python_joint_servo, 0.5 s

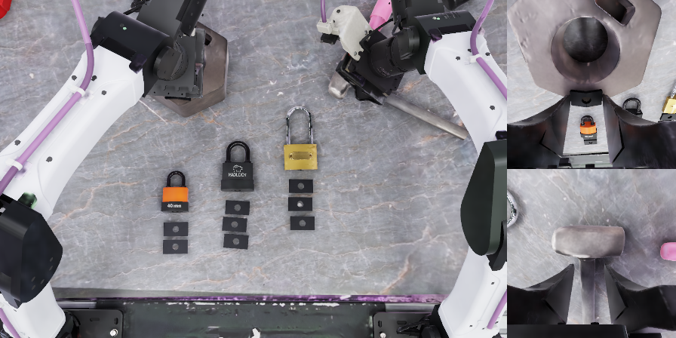R joints 8 126 92 -46 -22 -52, 426 -199 22, 12 40 -91, 89 -44 -8, 42. L joints -27 119 99 -54 -7 -22, 393 117 93, 30 -1 -96, -6 -100 -1, 42. Camera 142 -6 851, 15 0 -99, 1 -100 0
right.servo_j([0.146, 2.191, 1.608, -0.798, -0.383, -0.907])
right.gripper.move(0.042)
left.servo_j([-0.469, 2.072, 1.726, -0.943, -0.131, -0.391])
left.gripper.move(0.042)

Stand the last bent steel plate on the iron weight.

right.servo_j([0.147, 2.197, 1.605, -0.795, -0.382, -0.902])
left.servo_j([-0.467, 2.074, 1.737, -0.927, -0.139, -0.398])
left.gripper.move(0.032)
